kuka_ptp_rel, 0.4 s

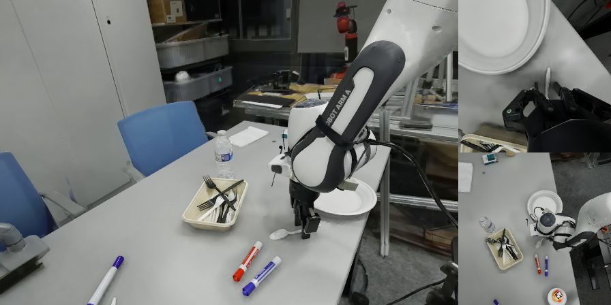R joints -11 31 -3 -128 4 159 -58, 519 -136 11, 0 -1 -100, -66 75 0, 48. Camera 353 395 514, 53 -73 -44, -83 -56 -8

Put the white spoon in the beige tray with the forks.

PTP_REL {A1 -0.01, A2 -0.40, A3 0.02, A4 -0.44, A5 0.02, A6 0.24, A7 -0.04}
GRIP(0.2)
